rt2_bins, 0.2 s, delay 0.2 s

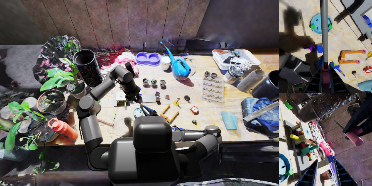R 371 -24 148, 77 63 -3, 31 -33 89, 29. L 398 22 214, -18 -28 -94, 77 -64 4, 12. Camera -89 27 1154, 51 -2 -86, -3 -100 1

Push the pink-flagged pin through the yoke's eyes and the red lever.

0 128 128 128 128 128 128 178 128 128 122 149 110 164 255
